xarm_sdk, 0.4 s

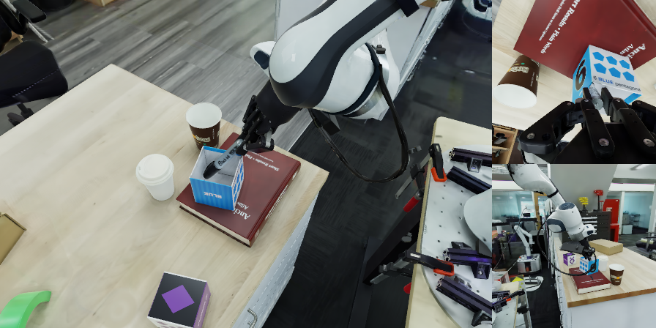R 555 123 159, 44 22 -87, -49 87 -3, 20. Camera 375 510 659, 24 -55 -80, -91 -40 0
arm.set_servo_cartesian([555.3, 122.6, 158.5, -178.2, 29.4, -149.7])
arm.set_gripper_position(196)

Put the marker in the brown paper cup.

arm.set_servo_cartesian([531.0, 115.4, 252.0, -180.1, 30.0, -151.3])
arm.set_gripper_position(81)
